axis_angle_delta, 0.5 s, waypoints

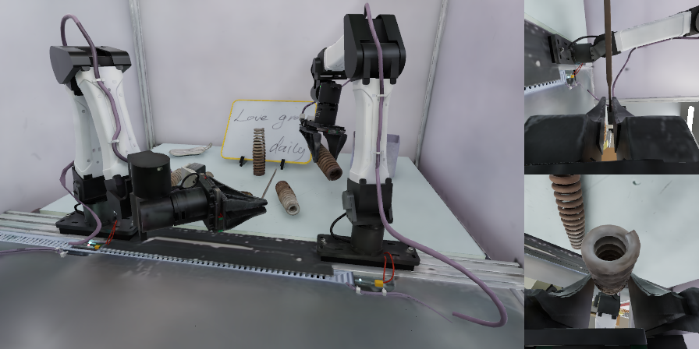R 243 -211 136, -13 12 -98, 42 -89 -16, 47. L -99 -98 153, 62 -78 -3, -5 -8 100, 4. Camera -598 -197 403, 92 17 -36, 18 -98 0

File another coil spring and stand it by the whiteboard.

right position: -1.6 4.6 4.8; rotation: 0.72 -0.37 0.59 29.1; gripper: 0.1
left gripper: 0.0
